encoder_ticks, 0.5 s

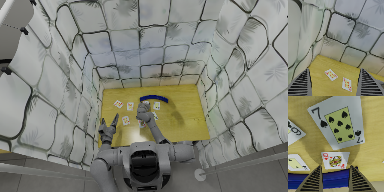R joints -66 9 -26 -100 -141 50 65, 569 -37 24, 65 -15 -74, 22 98 0, 68. L joints 141 -18 -9 -168 -16 30 -12, 359 256 246, 94 0 -34, 11 -94 31, 119. Camera -147 -12 1447, 49 -1 -87, -6 -100 -3
1300,2153,1753,907,440,2617,2788,68,3655,1846,1951,137,1866,2388,1908,119

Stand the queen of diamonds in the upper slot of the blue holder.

1281,2149,1748,903,424,2605,2774,58,3655,1846,1951,137,1866,2388,1908,119
